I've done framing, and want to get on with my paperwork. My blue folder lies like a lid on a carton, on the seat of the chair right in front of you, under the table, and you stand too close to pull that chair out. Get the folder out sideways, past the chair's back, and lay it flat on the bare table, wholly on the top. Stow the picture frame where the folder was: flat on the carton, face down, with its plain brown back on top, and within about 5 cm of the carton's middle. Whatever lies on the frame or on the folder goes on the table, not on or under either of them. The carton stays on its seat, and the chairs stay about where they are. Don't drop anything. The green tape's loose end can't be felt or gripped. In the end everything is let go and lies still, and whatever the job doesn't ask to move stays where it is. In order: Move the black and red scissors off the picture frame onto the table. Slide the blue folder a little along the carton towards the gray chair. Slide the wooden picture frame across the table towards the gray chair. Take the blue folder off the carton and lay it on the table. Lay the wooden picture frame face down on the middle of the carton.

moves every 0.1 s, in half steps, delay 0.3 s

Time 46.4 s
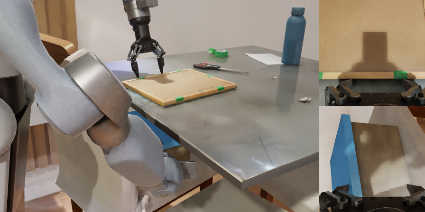C521 R495640487495541591501591459104e469540366 L490578511517595474419499442092e415449559

R507508492 L505502478499498502500
R507506490 L507502477499496502500
R507506490 L508504475
R509508490 L508502473500496500500e533484483
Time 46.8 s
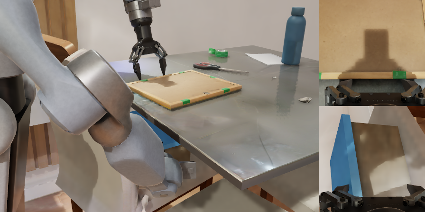C521 R495640486496541591501591459104e470540366 L492578506518595474420498440092e421446556

R509508490 L506502473e536480480
R509508490 L508502473502496501500
R509508490 L507502477
R507508490 L505504476500496500500
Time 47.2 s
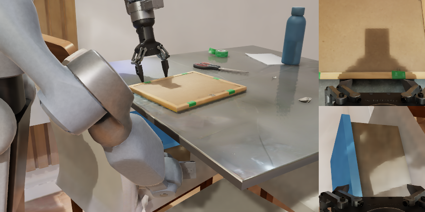C521 R495640486496541591501591459104e470540366 L494578500518595474421498438092e426445554

R507508490 L507504477e532484478
R509508490 L508502473499496502500e538478472
R509508490 L510500474500496500500
R509508490 L512502474500494500500
